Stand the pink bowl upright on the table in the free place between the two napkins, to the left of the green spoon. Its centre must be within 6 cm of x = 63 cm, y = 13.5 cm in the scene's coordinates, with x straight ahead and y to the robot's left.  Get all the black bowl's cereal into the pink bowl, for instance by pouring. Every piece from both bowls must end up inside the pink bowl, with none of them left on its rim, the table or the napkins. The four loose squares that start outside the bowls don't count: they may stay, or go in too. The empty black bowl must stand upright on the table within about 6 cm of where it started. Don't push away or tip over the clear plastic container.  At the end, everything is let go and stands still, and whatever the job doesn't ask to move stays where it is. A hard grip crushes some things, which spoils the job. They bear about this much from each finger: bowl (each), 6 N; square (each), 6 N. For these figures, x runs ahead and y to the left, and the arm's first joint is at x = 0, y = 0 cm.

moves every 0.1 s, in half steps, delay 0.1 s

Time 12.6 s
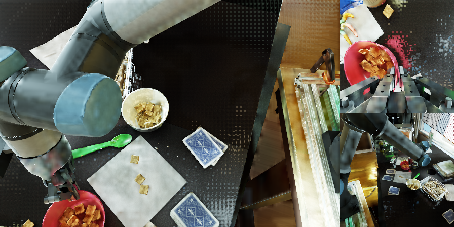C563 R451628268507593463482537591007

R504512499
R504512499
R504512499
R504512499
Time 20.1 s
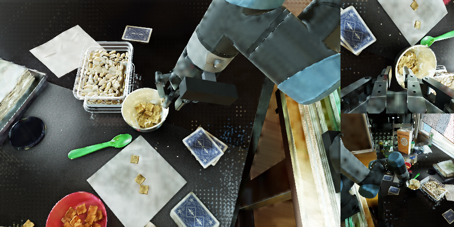C563 R502615314465594497406465494022

R502498503
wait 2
R497508507
R495518511
R492524513
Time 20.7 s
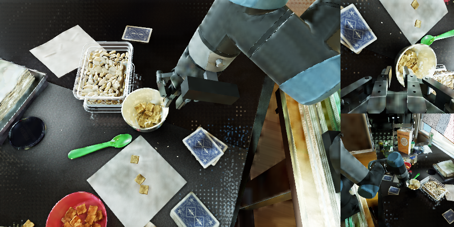C563 R502615315465594498407465494022

R492530516
R492530516
R489528512
R489526508
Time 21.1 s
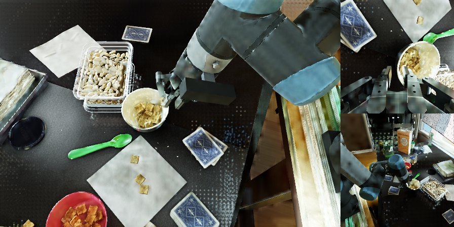C563 R502618317465594498407465494022

R486524505
R487522502
R487520502
R488518501
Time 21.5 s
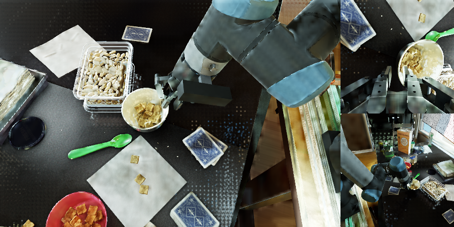C563 R501621318465594498407465494022

R488518501
R489516498
R489514498
R490512497
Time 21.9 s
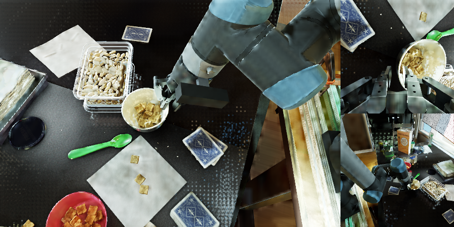C563 R500623318465594498407465494022

R492512499
R492510499
R492510499
R492510499
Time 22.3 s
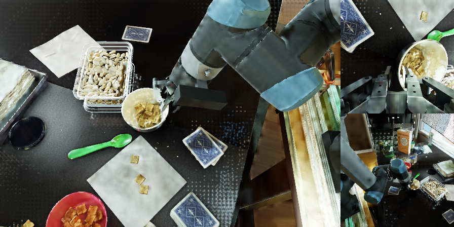C563 R500625318465594498407465494022

R492508499
R492508499
R492508499
R492508499
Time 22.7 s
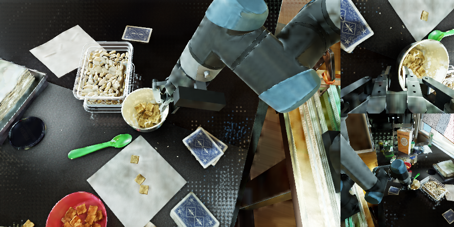C563 R500626318465594498407465494022

R492508499
R492508499
R492508499
R492508499500498500486
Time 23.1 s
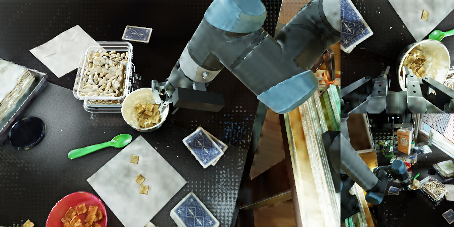C563 R499626318465594498407465494022

R492506499500498500486
R493504497500498500486
R493504497
R494502499
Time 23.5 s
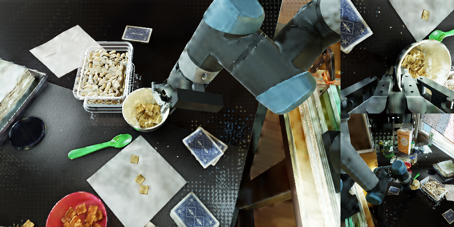C563 R499627318465594498407465494009

R494502499
hold
hold
hold
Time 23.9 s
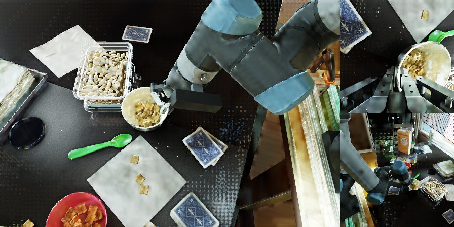C563 R498627318465594498407465493008

hold
R502462499
R502426499
R499392491
R496370483
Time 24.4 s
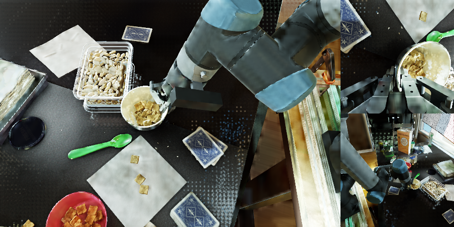C563 R498623317465594497407465493008

R486366463
R481366445
R483398451
R487430465
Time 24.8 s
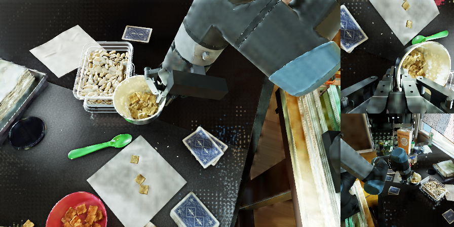C563 R497609314465594497407465493008

R492458479
R496478491
R499488496
R500492500
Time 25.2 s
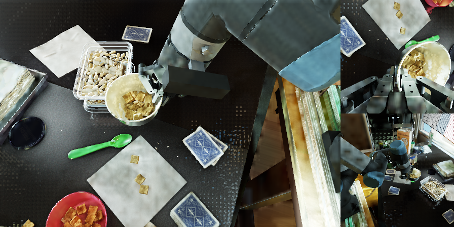C563 R495603310465594497407465493008

R500494500
hold
hold
hold
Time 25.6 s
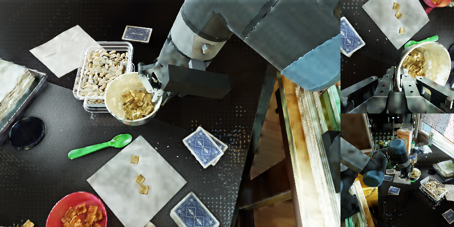C563 R495602310465594498407465493008

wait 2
R498504497497500500500
R489508488492496496500
R478512472485492489500
R465518451476486483500
R454524427467480477500
R445526404459476470500
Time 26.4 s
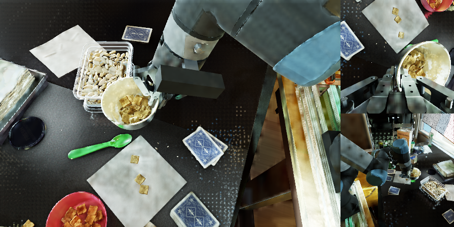C563 R492603306470595490405469492008

R440526383450472464500
R437524366446470458500
R439520352442468453500
R444514341440470449500
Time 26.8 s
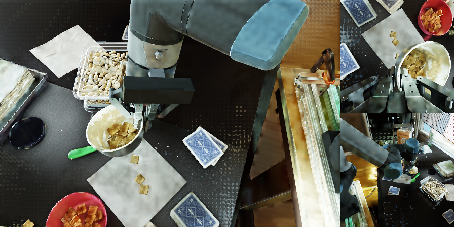C563 R486606295484594471403479487008

R451508334440470447500
R457502332443474447500
R464496334446476448500
R470492343451480449500
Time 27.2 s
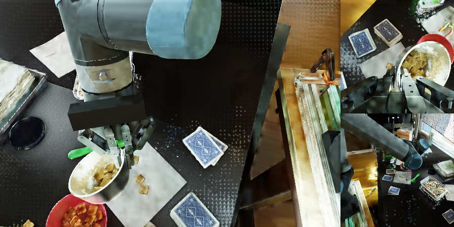C563 R480607276508585448403496478008

R476488355457484452500
R482488373464486457500
R486490397472490464500
R491492425479492473500
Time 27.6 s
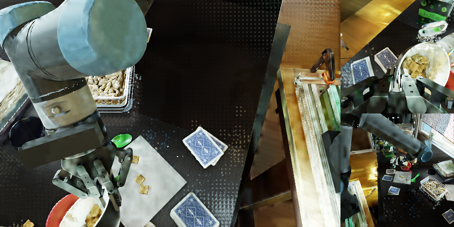C563 R476605257530569434406512469008

R495496452486496480500
R498498472492498489500
R498502484495498493500
R500502490
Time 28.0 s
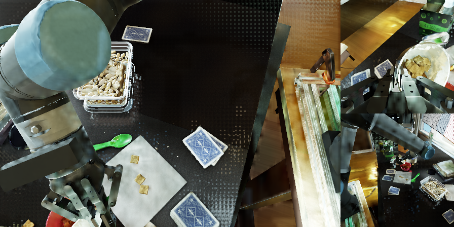C563 R475605251536564432407517467008

R501504494
R500504497
hold
hold
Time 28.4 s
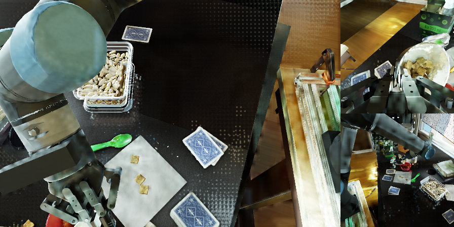C563 R475605251537563431407517466008

hold
hold
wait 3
R498496501496504488500
R496494501491506477500
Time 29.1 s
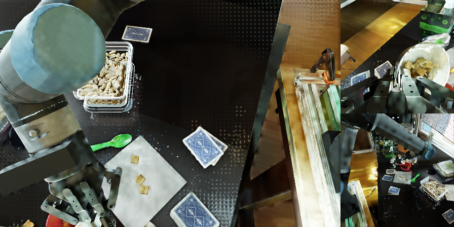C563 R475605250537562431407517466008

R494492502487508465500
R491490504484508457500
R489490508484508453500
R487490509484508450500
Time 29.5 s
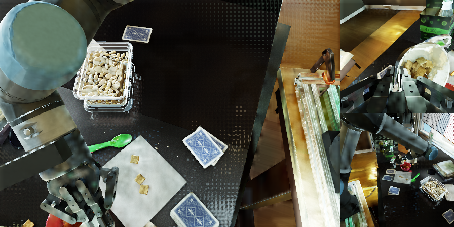C563 R475604250542554428409527467008

R484490512486506449500
R482490513486506449500
R480490514486504449500
R479492512485504447500
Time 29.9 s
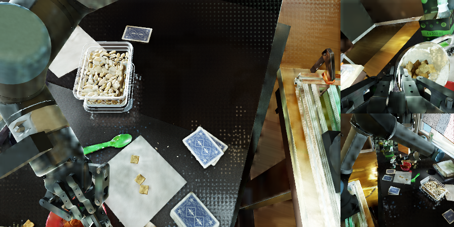C563 R473603251551540423416543467008

R478492513485504447500
R478492513485502447500
R476492515485502447500
R474492516486500449500
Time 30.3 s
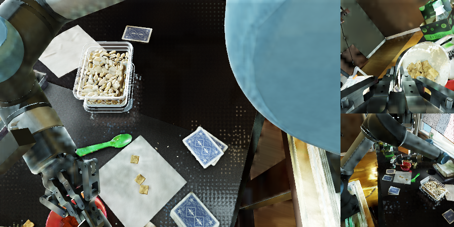C563 R470602252557521421428560464008

R479494512488500459500
R480494514489500464500
R482494513490498468500
R483494514491498470500
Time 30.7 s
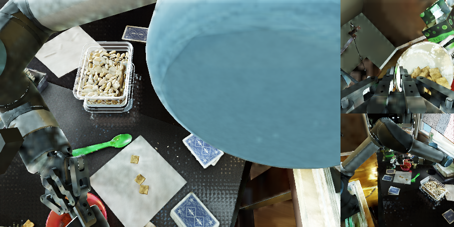C563 R468601253559508420438569461008

R486496512493498476500
R486496512494498477500
R488498511495498479500
R488498511493498480500
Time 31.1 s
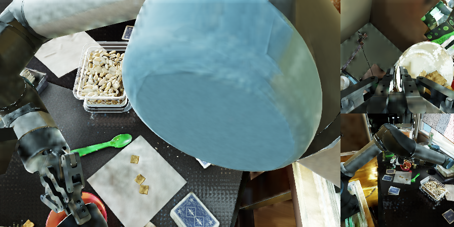C563 R466601254561499420446573458008

R488498511495498482500
R489498512495498482500
R491498511496498483500
R493500510496498488500
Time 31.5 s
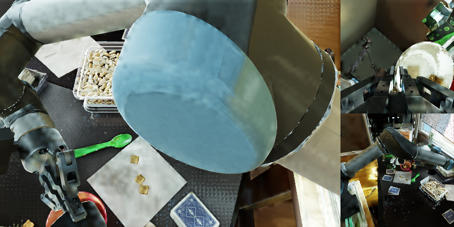C563 R464600255561493421452576456008

R494500509496498488500
R494500509496498491500
R494500509496498491500
R494500509496498491500
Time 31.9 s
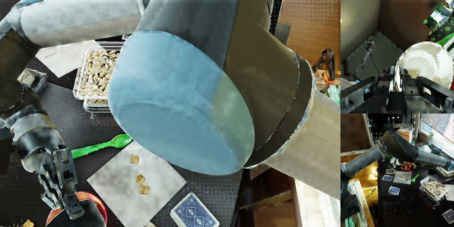C563 R463600256561488422457578455008

R493500507496498491500
R493500507496500491500
R493500507496500491500
R495500506496500491500
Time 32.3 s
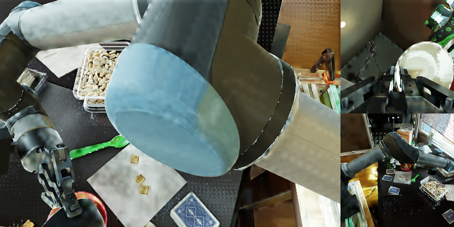C563 R462600256561485422460579453008

R496500508496498491500
R494500509496498491500
R494500509496498491500
R496500508497498492500
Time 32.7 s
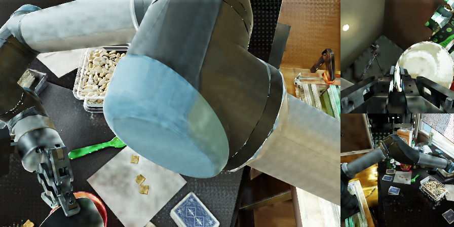C563 R462600257561482423462579452008

R497500507498500494500
R499500506
hold
hold
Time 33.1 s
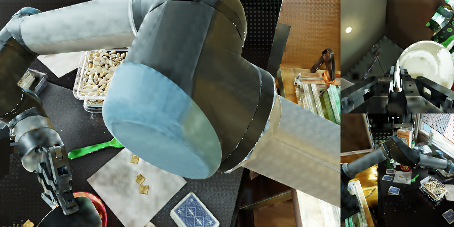C563 R461600257560480423465580451008

hold
hold
hold
hold
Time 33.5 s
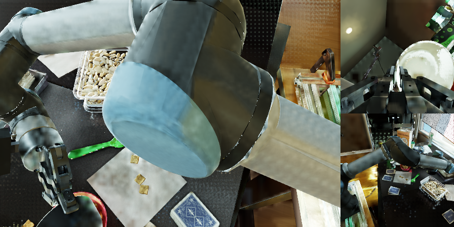C563 R461600258560479423465580451008

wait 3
R507498507502502510500
R513496518508504521500
R517494525511504529500
R520490532514506537500
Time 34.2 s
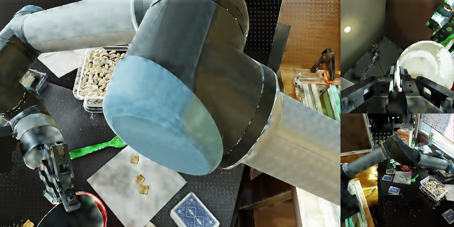C563 R462601259560482422462579452008

R524490537513506540500
R525488539513508542500
R521490529510506532500
R521490529509506533500
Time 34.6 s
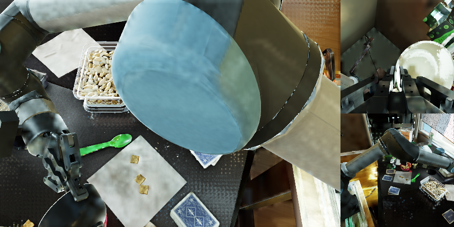C563 R465600263560497420447574458008

R520492532509504533500
R523492535511504536500
R519494531507502531500
R520494532509502533500
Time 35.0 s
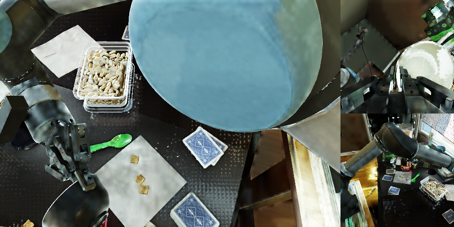C563 R467600267558508419437568462008

R521496534509502533500
R524496537508502536500
R521496534509502533500
R523496535509502533500
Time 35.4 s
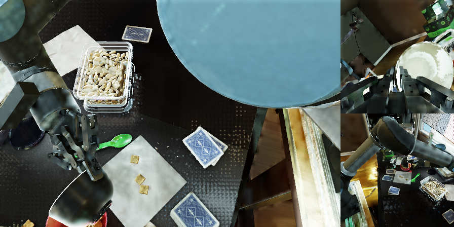C563 R469600272555518419428560465008

R523498535509500533500
R524498537508500536500
R524498534509500533500
R525500536509498533500
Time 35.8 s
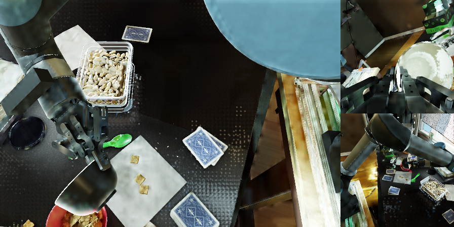C563 R472600275553527419422553467008

R524500537509498533500
R525502539510498535500
R524502537509498533500
R524502537509498533500
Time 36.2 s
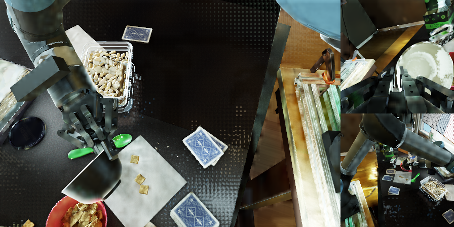C563 R475601280549537421416543468008

R525504539507496534500
R525504539508496536500
R524504537509496533500
R524504537509494533500
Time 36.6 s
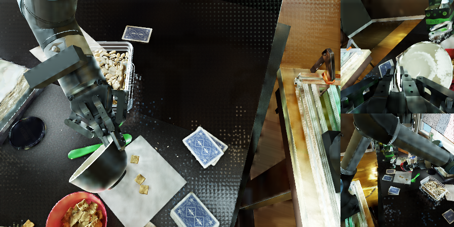C563 R477602285544546423411532468008

R525506539510494532500
R525506539511494534500
R525508539511494534500
R525508539513496532500
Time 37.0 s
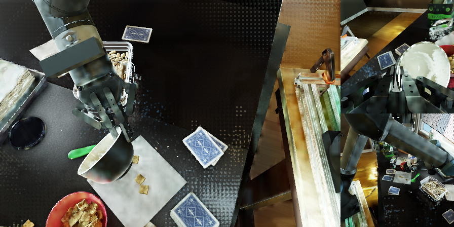C563 R480603290538555426408520467008

R525510539515496531500
R525510539516498530500
R525510539518498529500
R519508531513498522500
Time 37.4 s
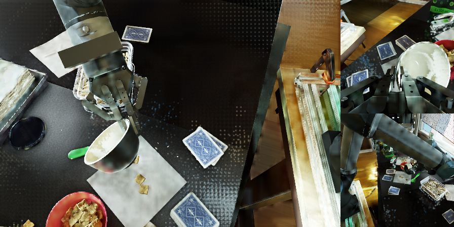C563 R483604294533563430406511467008

R519508531515498521500
R520510532516500523500
R521510534517500525500
R522512538518500526500
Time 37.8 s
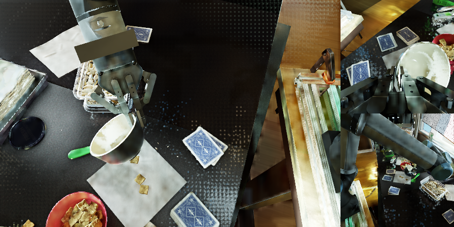C563 R485606298527570434406505467008

R522514538520500528500
R523516540521500529500
R523516540521500529500
R523516535521498529500
